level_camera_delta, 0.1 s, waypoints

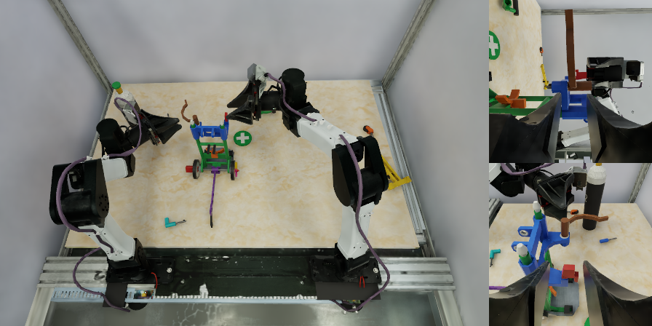R -68 684 569, -100 0 3, 3 0 100, 37. L -243 737 565, 76 0 64, 1 -100 -1, 29. Camera 946, -3 87 49, 100 4 0

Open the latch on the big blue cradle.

R494516502498505501499 L500499500500499500501
